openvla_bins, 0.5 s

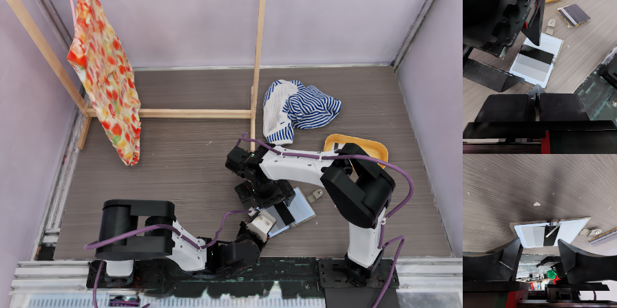R 117 159 981, 16 44 89, 88 -47 7, 87. L 93 221 955, 64 -37 68, 74 55 -39, 0. Camera 960, -3 -50 -87

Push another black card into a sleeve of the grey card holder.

128 129 128 128 128 128 255 128 128 128 128 128 128 0
